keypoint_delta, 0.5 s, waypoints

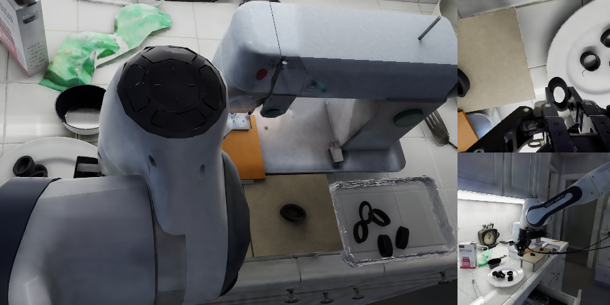R 13 583 226, -4 98 19, -100 -5 4, 21. Camera 709, 22 87 44, 97 -25 0

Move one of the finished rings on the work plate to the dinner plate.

R400570552502498487545502499
